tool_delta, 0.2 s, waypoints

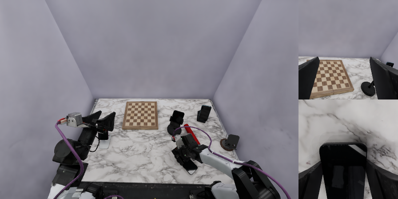R 212 866 309, -28 89 35, 78 0 62, 71. L -205 450 354, 24 -31 92, 88 -33 -34, 87. Camera 884, 0 71 70, 100 1 0

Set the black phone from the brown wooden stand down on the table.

R500500500500500500516 L500500500
